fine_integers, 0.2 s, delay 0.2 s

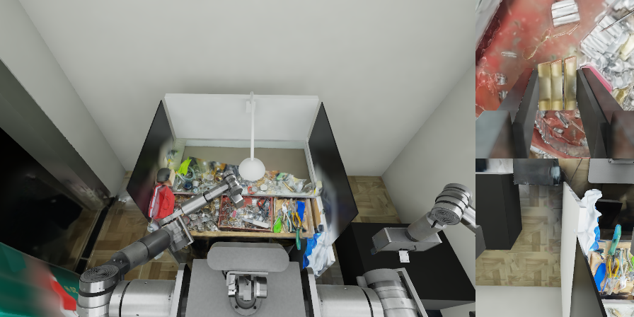R 183 -492 311, 2 0 -100, -1 100 0, 80. L 537 58 -3, 12 -6 -99, -81 -58 -6, 20. Camera -96 13 1143, 63 2 -77, 3 -100 0
18349,-49164,31090,-234,31220,-36,8000,53747,5761,-257,27830,-14406,2147,1953

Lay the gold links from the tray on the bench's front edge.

18212,-49193,30881,-235,31221,-54,7922,58222,8624,3103,24393,-18354,2055,1268
